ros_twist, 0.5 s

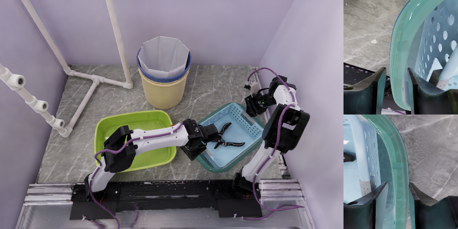R 352 -409 77, 28 38 -88, 57 -81 -17, 31. L 142 -125 82, 20 -8 -98, 59 -78 19, 31. Camera -170 16 954, 51 -4 -86, -2 -100 3

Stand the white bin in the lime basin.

right_twist: {linear: {x: 0.003, y: -0.003, z: 0.119}, angular: {x: 0.00, y: 0.00, z: 0.00}}
right_gripper: {position: 0.031}
left_twist: {linear: {x: 0.024, y: 0.033, z: 0.137}, angular: {x: -0.01, y: -0.12, z: -0.09}}
left_gripper: {position: 0.021}
